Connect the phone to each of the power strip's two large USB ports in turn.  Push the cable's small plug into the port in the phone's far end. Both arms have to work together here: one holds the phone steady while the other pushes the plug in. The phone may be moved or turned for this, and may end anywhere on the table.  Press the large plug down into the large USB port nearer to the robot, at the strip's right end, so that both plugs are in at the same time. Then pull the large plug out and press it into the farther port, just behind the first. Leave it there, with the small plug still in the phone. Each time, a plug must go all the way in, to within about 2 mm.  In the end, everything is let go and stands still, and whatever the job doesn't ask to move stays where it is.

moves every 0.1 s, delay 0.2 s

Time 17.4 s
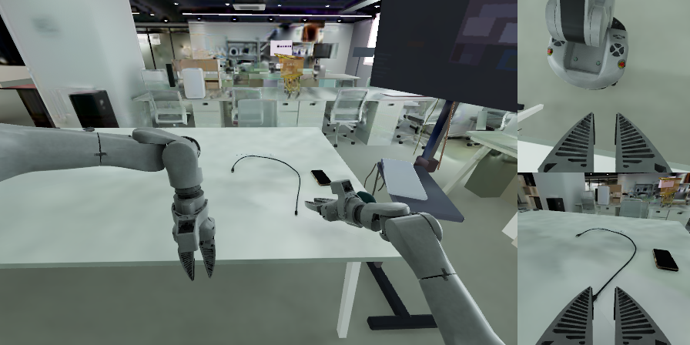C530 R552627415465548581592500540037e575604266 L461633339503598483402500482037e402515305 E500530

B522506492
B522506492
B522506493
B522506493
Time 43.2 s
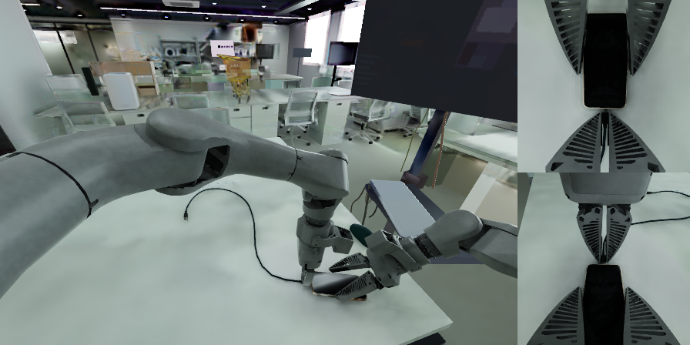C530 R557647343430571508511499599072e625574252 L536650345500600500490500401010e476519316 E500530

L502500501e504497499
L503500502
L502501501
L502501501
L502501501
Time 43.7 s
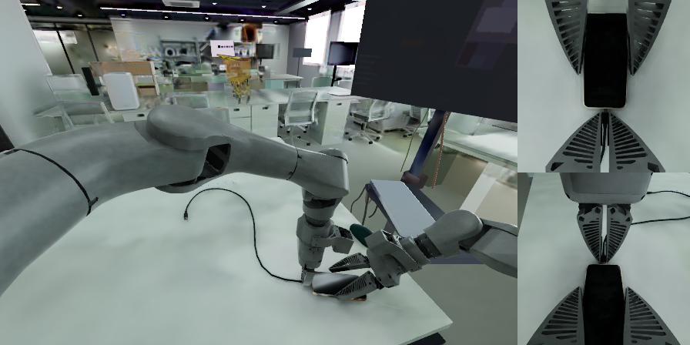C530 R557647343430571508511499599072e625574252 L536650345500600500490500400010e477519316 E500530

L502501501
hold
hold
hold
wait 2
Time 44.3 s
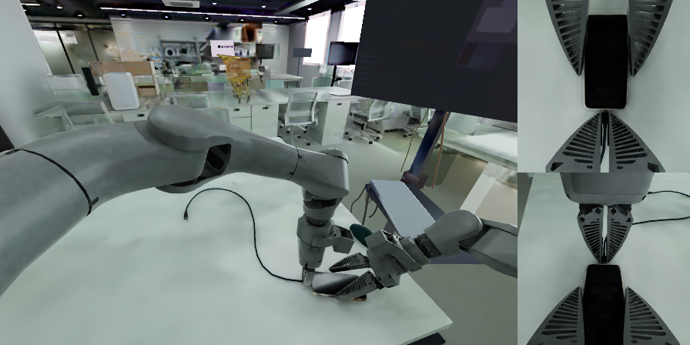C530 R557647343430571508511499599072e625574252 L537650345500600500490500401010e477519316 E500530

L502501499
L503501499
L503501500
L501501500
L502501500
